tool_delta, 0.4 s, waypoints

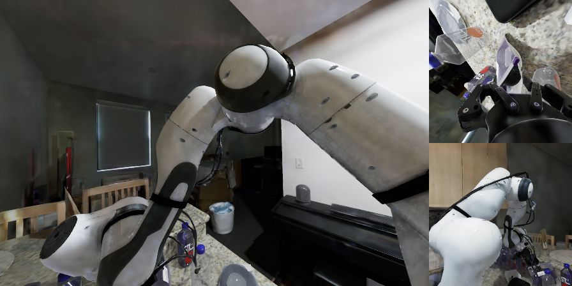R -219 432 454, 23 78 59, -81 48 -32, 68. Camera 535, 0 -1 100, 100 2 0

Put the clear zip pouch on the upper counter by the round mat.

R503499501498501500460
